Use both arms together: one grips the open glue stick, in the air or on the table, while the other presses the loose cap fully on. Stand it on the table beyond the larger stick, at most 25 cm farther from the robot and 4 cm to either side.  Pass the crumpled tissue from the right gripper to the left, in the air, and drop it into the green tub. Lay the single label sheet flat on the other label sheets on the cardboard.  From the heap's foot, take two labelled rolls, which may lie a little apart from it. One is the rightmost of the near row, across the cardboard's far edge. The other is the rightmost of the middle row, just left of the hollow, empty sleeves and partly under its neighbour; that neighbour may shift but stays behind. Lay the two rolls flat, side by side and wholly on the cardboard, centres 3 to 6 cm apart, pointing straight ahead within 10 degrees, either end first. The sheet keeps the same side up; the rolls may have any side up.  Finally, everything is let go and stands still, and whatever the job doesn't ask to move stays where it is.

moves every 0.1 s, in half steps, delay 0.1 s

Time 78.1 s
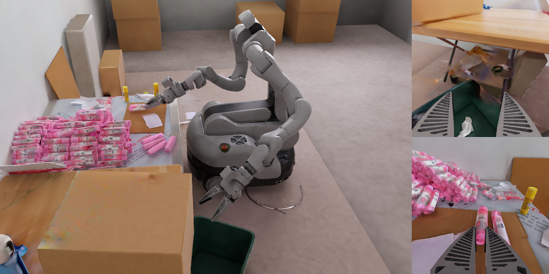C535 R415762707416552487483498599019e554748756 L502782524428558462456503590103e615708615 E500539

R490518497501492494500
R492514495500494496500
R494508495
R496504496500498500514
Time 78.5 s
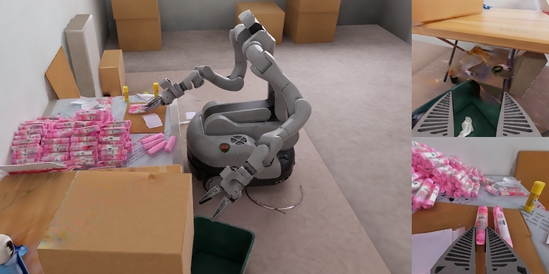C535 R414765707418555484480498598019e552749757 L502782524428558462456503590103e615708615 E500539

R498500496500498502513
R498494496500500502509
R499494494
R499494494
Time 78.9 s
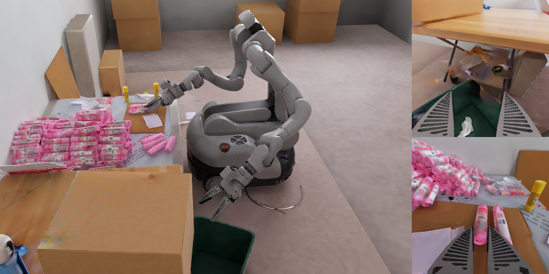C535 R413765707418555484480498598031e552749757 L502782524428558462456503590103e615708615 E500539

R498494496
R504484498498500504500
R510476499497502506500
R528460505499502508500
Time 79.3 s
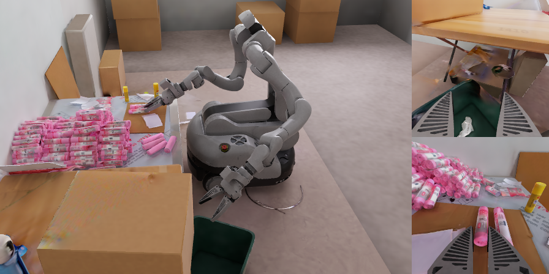C535 R414763706417553484480499598031e554749758 L502782524428558462456503590103e615708615 E500539

R539446508499504512500
R555436512498498514500
R563432515496492516500
R564432517498488516500
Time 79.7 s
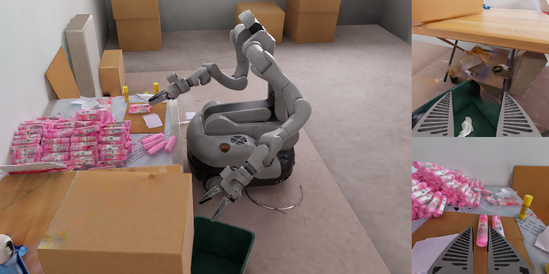C535 R422751707413545482479499598031e560750762 L502782524428558462456503590103e615708615 E500539

R565436513498484514500
R551452512499488510500
R537472508499492506500e532496538
R520490504
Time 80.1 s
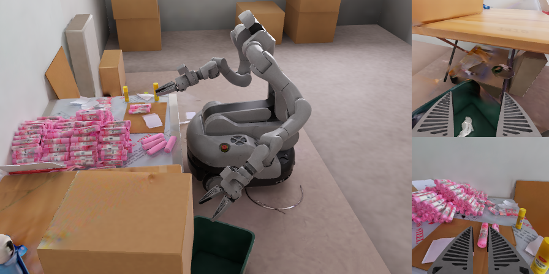C535 R433739710411537474471498596031e567750774 L502782524428558462456503590103e615708615 E500539

R506500505
R500502504
R500502504
R500502504
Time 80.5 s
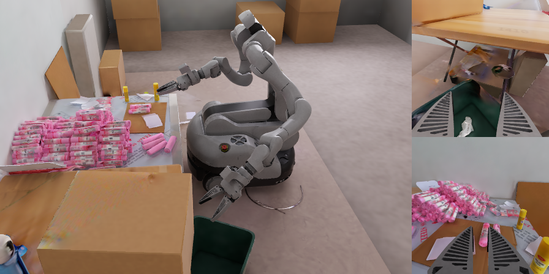C535 R434738709411536473470498595031e569750775 L502782524428558462456503590103e615708615 E500539

R500502504
hold
hold
hold
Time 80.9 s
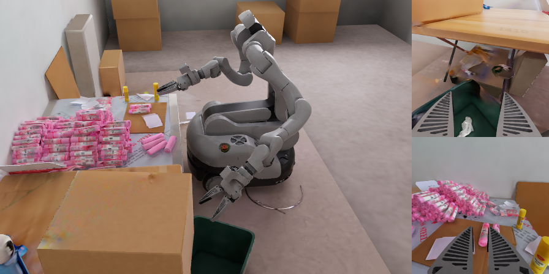C535 R434738710411536473470498595031e569750775 L502782524428558462456503590103e615708615 E500539

hold
hold
hold
hold
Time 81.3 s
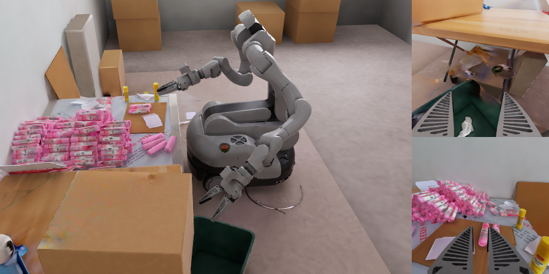C535 R434738710411536473470498595031e569750775 L502782524428558462456503590103e615708615 E500539

hold
hold
hold
hold
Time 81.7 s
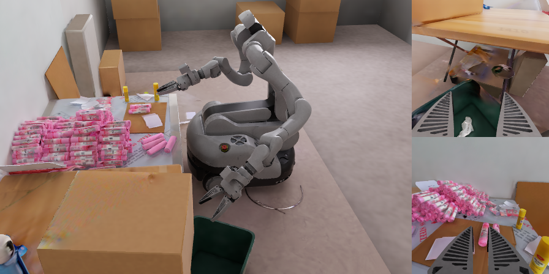C535 R434738710411536473470498595031e569750775 L502782524428558462456503590103e615708615 E500539

done
